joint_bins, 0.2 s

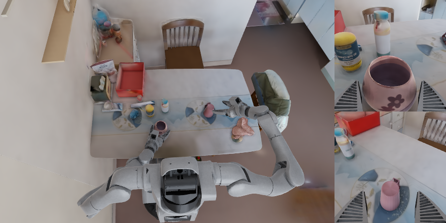R joints -99 -69 29 -114 46 -44 40, 505 -332 173, 55 46 -70, 65 -76 1, 99. L joints 100 48 28 -139 -37 25 34, 406 76 57, 80 -29 -53, -34 -94 0, 118. Camera -122 44 1322, 47 -1 -88, -4 -100 -1

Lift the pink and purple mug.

128 128 128 128 128 128 128 216 128 128 128 128 128 128 128 249
